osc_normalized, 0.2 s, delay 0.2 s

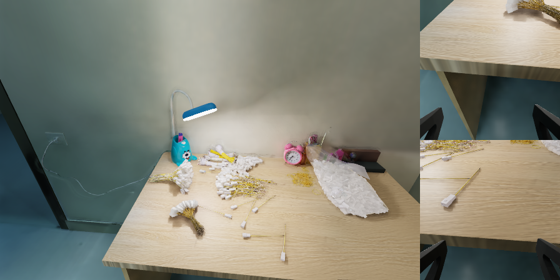R 447 -248 33, 94 -1 -34, -1 -100 -1, 89. L 441 256 15, 92 2 -38, 2 -100 0, 89. Base. Head 0 29. Camera 148 58 662, 88 0 -48, 0 -100 0

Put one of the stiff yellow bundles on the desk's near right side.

[0.000, 0.000, 0.087, 0.000, 0.000, 0.000, -0.98, 0.000, 0.000, 0.087, 0.000, 0.000, 0.000, -0.98, 0.000, 0.000, 0.000, 0.000, 0.000]
